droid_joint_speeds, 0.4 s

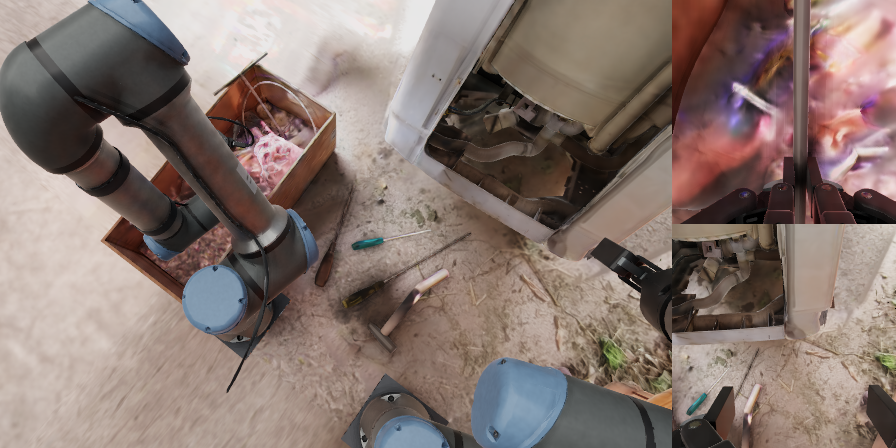R joints -72 -54 -112 -77 82 16, 377 -264 671, 47 2 -88, 0 -100 -2, 88. L joints -13 -129 -153 20 87 50, 214 487 120, 9 12 -99, 44 -89 -7, 10. Camera 76 1 1232, 20 15 -97, 60 -80 0

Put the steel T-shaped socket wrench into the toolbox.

[0.00, 0.00, 0.00, 0.00, 0.00, 0.00, 0.00, 0.00, -0.06, 0.00, 0.06, 0.00, -0.02, 0.68]
